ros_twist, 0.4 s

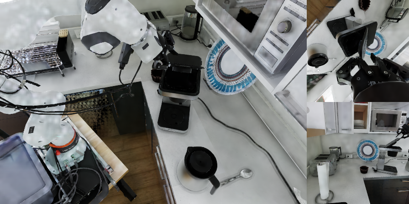R 464 -279 461, 66 -16 -74, 73 35 58, 40. Camera 39 -602 873, 43 44 -79, 71 -70 0

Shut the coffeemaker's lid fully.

twist: {linear: {x: -0.041, y: -0.033, z: -0.099}, angular: {x: 0.42, y: -0.24, z: 0.06}}
gripper: {position: 0.040}
